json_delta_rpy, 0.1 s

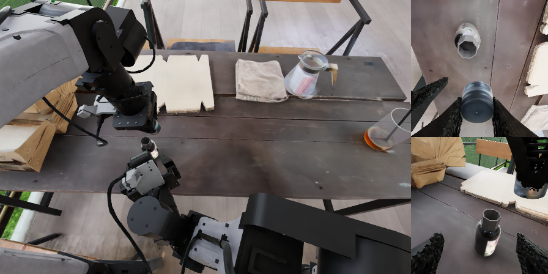R 253 152 92, 87 46 -18, 48 -87 9, 75. L 319 134 152, 9 -17 -98, 100 0 10, 31. Camera 72 8 537, 49 -1 -87, 2 -100 2

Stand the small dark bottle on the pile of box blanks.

{"right": {"position": {"x": -0.5, "y": 0.8, "z": -2.2}, "rotation": {"roll": 0.3, "pitch": -0.7, "yaw": -2.5}, "grip": 0.81}, "left": {"position": {"x": 0.7, "y": -0.2, "z": -2.1}, "rotation": {"roll": 1.1, "pitch": 1.2, "yaw": 2.1}, "grip": 0.00}}
